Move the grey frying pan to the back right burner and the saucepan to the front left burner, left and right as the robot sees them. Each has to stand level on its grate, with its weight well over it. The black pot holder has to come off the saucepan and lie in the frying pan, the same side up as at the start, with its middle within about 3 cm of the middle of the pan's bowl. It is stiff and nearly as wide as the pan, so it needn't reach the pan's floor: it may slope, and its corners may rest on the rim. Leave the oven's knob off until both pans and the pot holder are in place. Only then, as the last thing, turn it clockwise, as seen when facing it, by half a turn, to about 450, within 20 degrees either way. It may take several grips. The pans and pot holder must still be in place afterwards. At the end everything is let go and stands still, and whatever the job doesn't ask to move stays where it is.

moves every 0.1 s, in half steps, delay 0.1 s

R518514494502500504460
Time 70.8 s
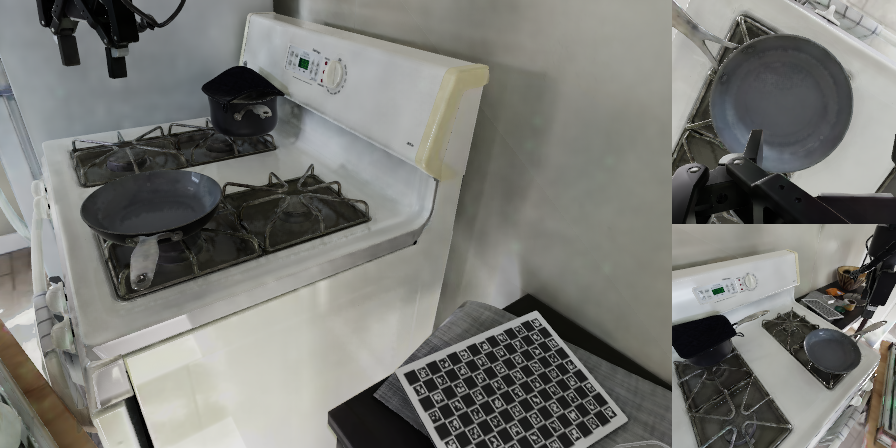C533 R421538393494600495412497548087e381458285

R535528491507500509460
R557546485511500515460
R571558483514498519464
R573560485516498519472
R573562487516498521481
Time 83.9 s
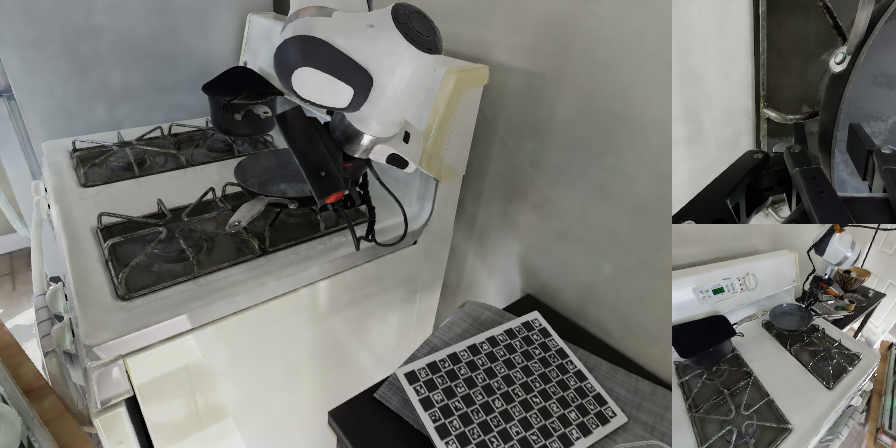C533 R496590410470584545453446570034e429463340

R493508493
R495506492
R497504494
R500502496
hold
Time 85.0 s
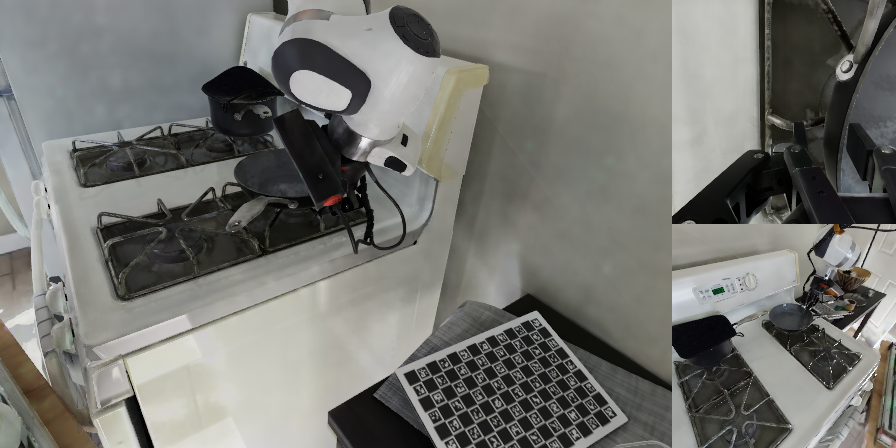C533 R495591409470585544453447571034e428462339

R514454479
R514424483502502500493
R509400491504504504493
R481388530509506507494
R460386564511508509500
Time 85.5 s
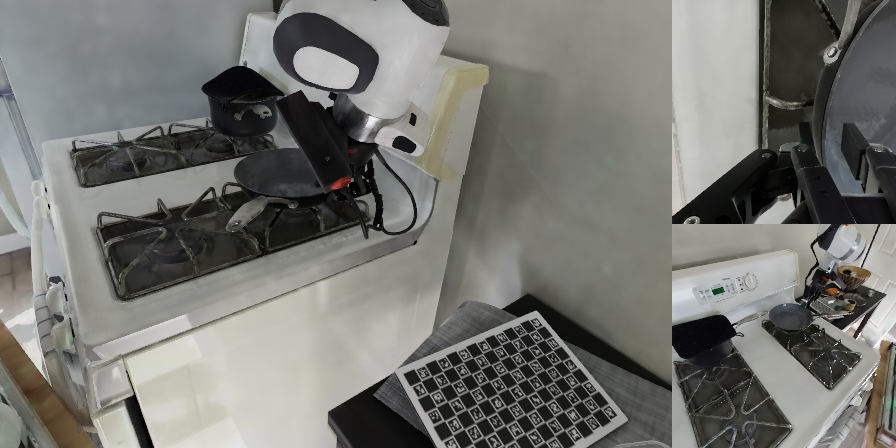C533 R497580408473585545451447570027e425460335

R442394592511508509500
R430404609511508509500
R434428607509508509500
R445446600509510509500
R457460593509510507500
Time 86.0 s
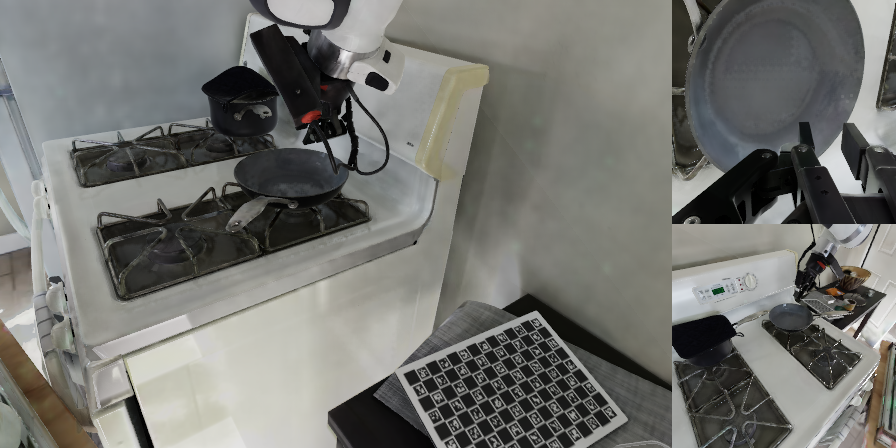C533 R486563425472581552454441567026e418456329

R462472592509512507500
R463478594509512507500
R463480598509510507500
R475486575507508505500
R477492576507508505500
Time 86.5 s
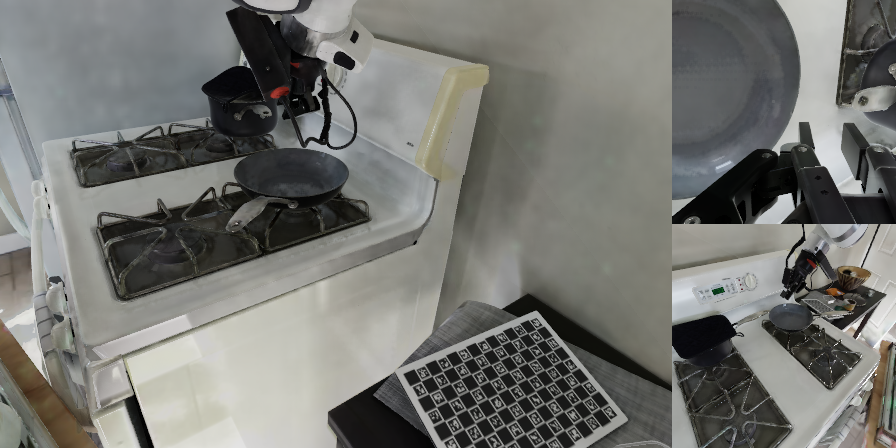C533 R477559440472578556457438565026e416456331

R478498582507510507500
R471500597509510507500
R480504584507508507500
R476506589505508506500
R477508593505510508500
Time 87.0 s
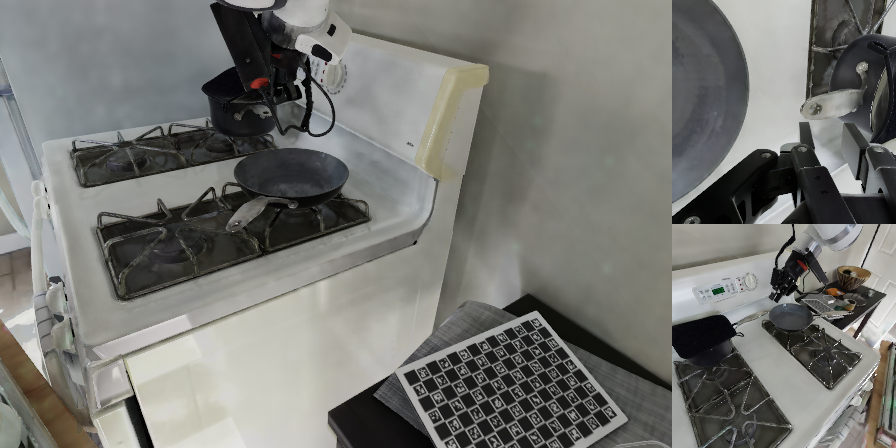C533 R470557451473575560459435563026e415457334

R472506603507510507500
R480506588507508507500
R478510590507508505500
R479510596507510507500
R476510603507510507500
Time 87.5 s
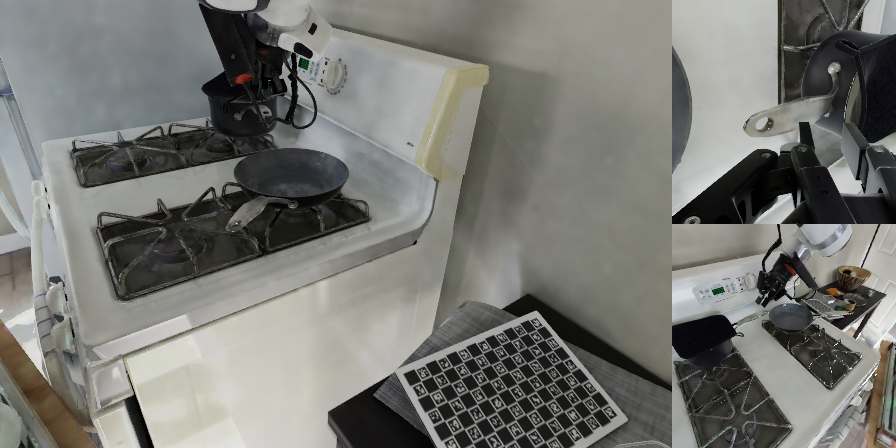C533 R463557463474573564461432562026e415458339

R480512590507508507500
R486516584505508506500
R493518577505508506500
R497518573505508508500
R498518566505508508500
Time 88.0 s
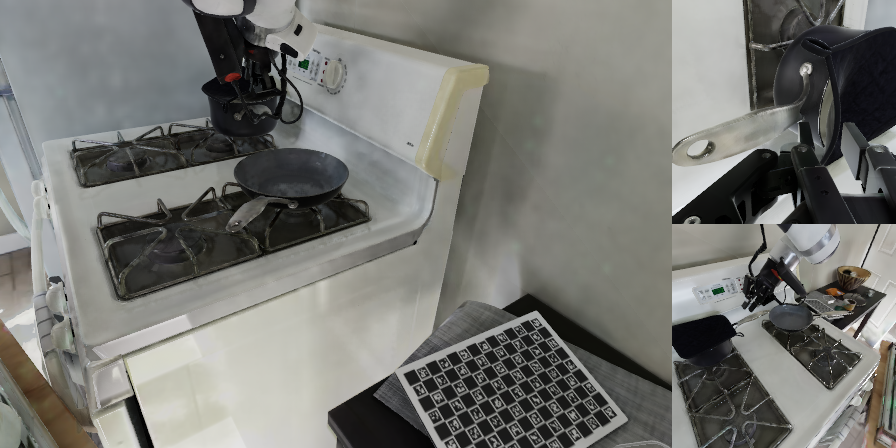C533 R458558474475571566462430560026e415461345

R502518560505508508500
R503516554503506506500
R503514550503506506500
R503512548503506506500
R500512546505506506500
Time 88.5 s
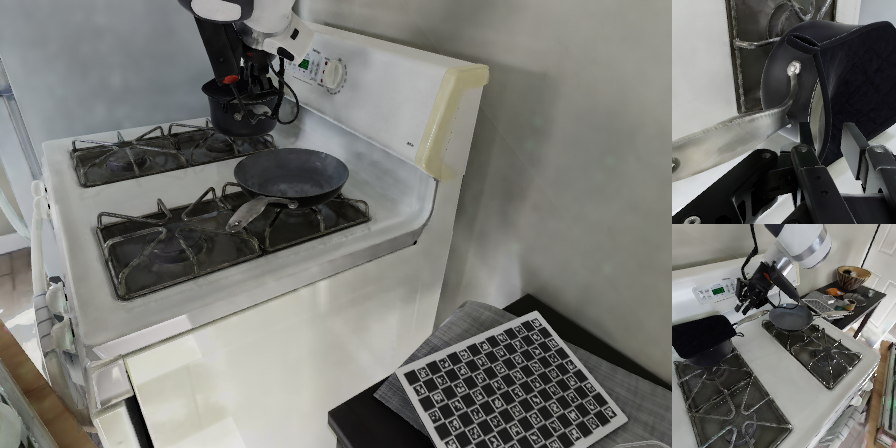C533 R457559480475570567463429560026e415463348

R500512546505506506500
R502512542503506506500
R505512536502506504500
R507510531502504504500
R507508527503504506500
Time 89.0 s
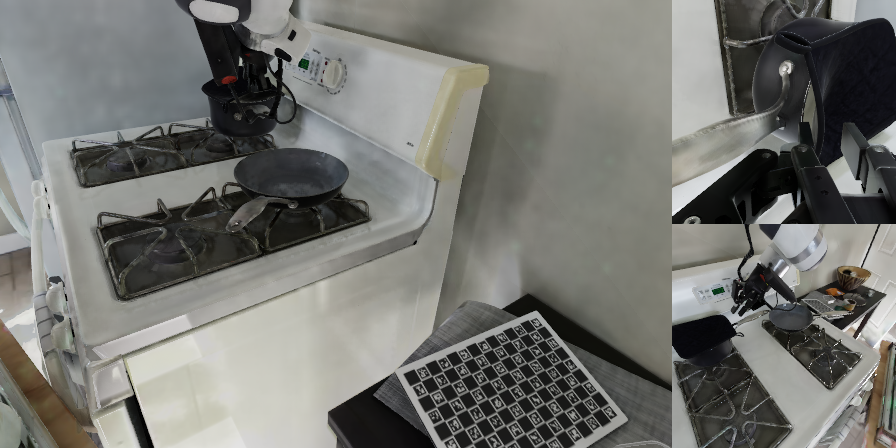C533 R456560482475569568464428560026e416464350

R507508527503504506500
R506508526503504506500
R506510522
R503508516
R503504510
